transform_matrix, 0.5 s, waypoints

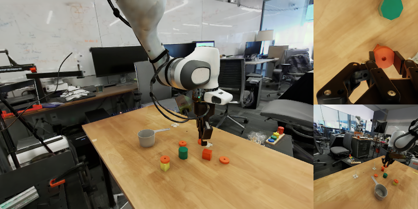R 638 3 89, -1 1 -100, 56 83 1, 36. Camera 209 -355 429, 51 80 -32, 83 -55 -6
matrix: -0.828 0.561 -0.006 0.638 0.561 0.828 0.011 0.003 0.011 0.006 -1.000 0.089; gripper: 0.036

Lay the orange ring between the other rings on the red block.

matrix: -0.866 0.499 -0.005 0.659 0.499 0.866 0.005 -0.006 0.007 0.001 -1.000 0.058; gripper: 0.000
